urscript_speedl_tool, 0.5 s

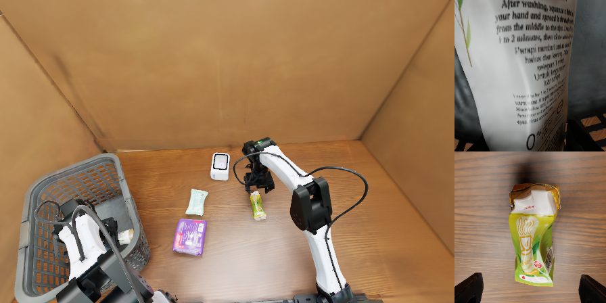R 114 740 438, 0 99 -13, 100 1 7, 69. L -415 715 235, -11 98 15, -38 -18 91, 42. Camera 851, -2 74 67, 100 2 0

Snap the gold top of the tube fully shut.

speedl(in_tool([0.001, 0.000, 0.000, 0.00, 0.00, 0.00]), a=5) # right
rq_move(78) # right
speedl(in_tool([-0.007, -0.018, 0.099, 0.18, -0.08, -0.10]), a=5) # left
rq_move(160) # left
